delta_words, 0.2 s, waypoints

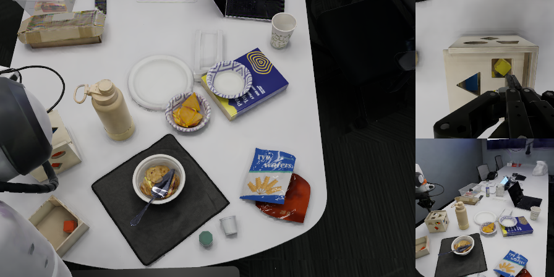R -492 876 442, 0 100 -1, -87 0 -48, 0. Camera 1087, 0 90 45, 100 0 0

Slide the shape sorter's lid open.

R left 1 up 1 away 5 tipaway 1
